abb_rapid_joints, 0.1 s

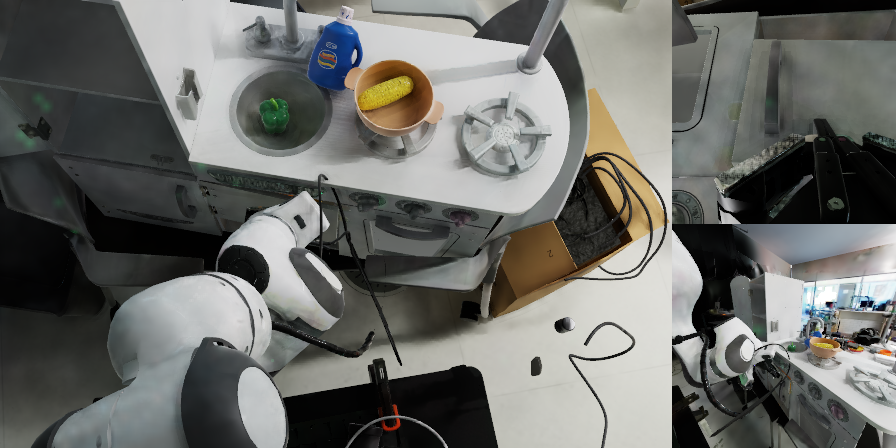R joints 32 51 -33 -124 -18 198 54, 646 -8 150, 51 -19 -84, 34 94 -1, 1. Camera 231 -27 1268, 33 -4 -94, -13 -99 0
MoveAbsJ [32.0,51.2,-33.0,-124.5,-17.9,198.4,53.7], vmax, fine, tool0;
g_MoveTo 0.5;

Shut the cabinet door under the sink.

MoveAbsJ [31.4,53.8,-33.2,-122.1,-17.3,199.5,54.1], vmax, fine, tool0;
g_MoveTo 0.0;
